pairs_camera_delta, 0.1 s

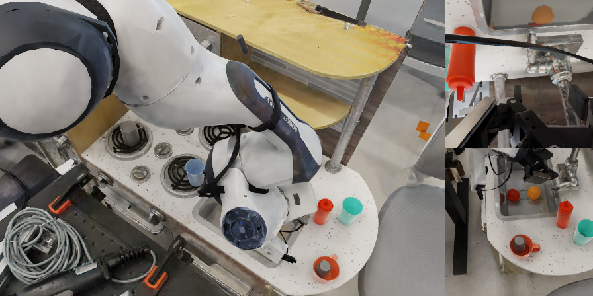R 142 83 891, 31 -9 95, -83 -51 23, 56. Camera 896, 0 -58 -82

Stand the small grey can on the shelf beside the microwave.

position x=+6 y=+19 z=-19 rotation rx=+0.1 ry=-0.1 rz=+0.1 grip=+1
